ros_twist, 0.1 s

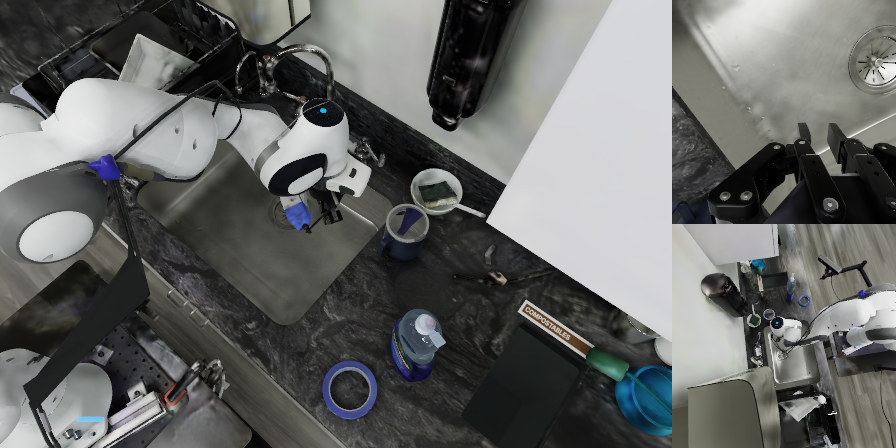R 623 -111 25, -3 1 -100, 48 88 0, 25. Camera 261 -477 955, 34 32 -88, 65 -76 -2

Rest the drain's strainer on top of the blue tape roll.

twist: {linear: {x: 0.011, y: 0.098, z: -0.094}, angular: {x: -0.01, y: -0.02, z: -0.15}}
gripper: {position: 0.024}
